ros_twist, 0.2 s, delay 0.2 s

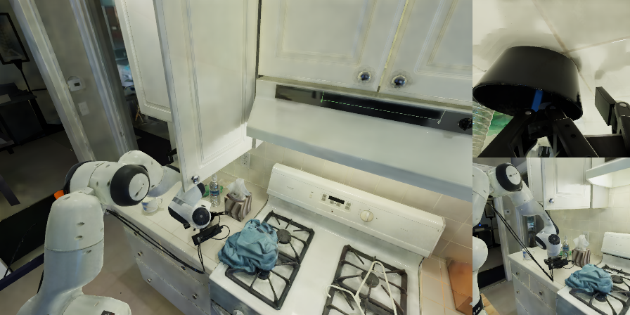R 597 121 32, 45 47 -76, -82 55 -15, 38. Camera -42 -447 956, 75 39 -54, 46 -89 0

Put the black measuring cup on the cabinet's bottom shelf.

twist: {linear: {x: 0.001, y: -0.002, z: -0.001}, angular: {x: 0.00, y: -0.01, z: 0.03}}
gripper: {position: 0.000}
